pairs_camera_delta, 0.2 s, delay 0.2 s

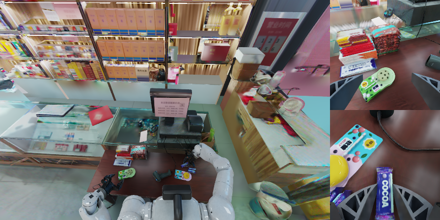R 200 534 1258, -50 74 45, -40 -66 64, 24. L -361 522 992, 31 -12 94, 93 26 -27, 90. Camera 1290, 0 -70 -72

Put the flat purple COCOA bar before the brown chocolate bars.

R: position x=-4 y=-24 z=-25 rotation rx=-0.2 ry=+0.7 rz=+0.6 grip=-24
